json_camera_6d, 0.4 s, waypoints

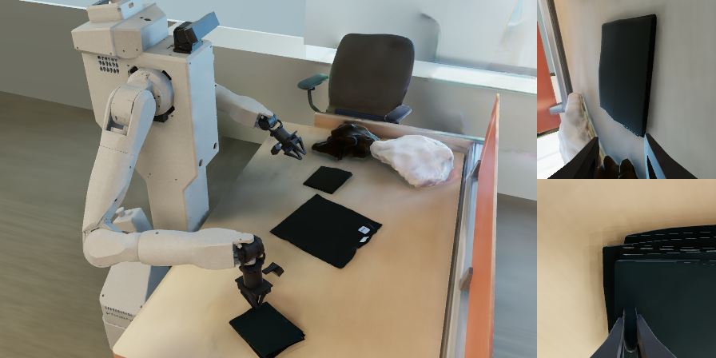R -37 387 1651, 8 88 47, 64 31 -70, 9. L 143 -102 2309, 70 70 -12, -42 54 73, 34. Camera 1298, 0 -83 -56
{"right": {"position": [-0.037, 0.387, 1.651], "rotation": [0.762, -0.358, 0.541, 0.643, 0.310, -0.701], "gripper": 0.009}, "left": {"position": [0.143, -0.102, 2.309], "rotation": [-0.574, 0.460, -0.678, -0.424, 0.541, 0.726], "gripper": 0.034}}

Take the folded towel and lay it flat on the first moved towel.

{"right": {"position": [-0.004, 0.282, 1.545], "rotation": [0.486, -0.569, 0.663, 0.845, 0.114, -0.522], "gripper": 0.000}, "left": {"position": [0.121, -0.078, 2.186], "rotation": [-0.574, 0.163, -0.802, -0.555, 0.643, 0.528], "gripper": 0.035}}
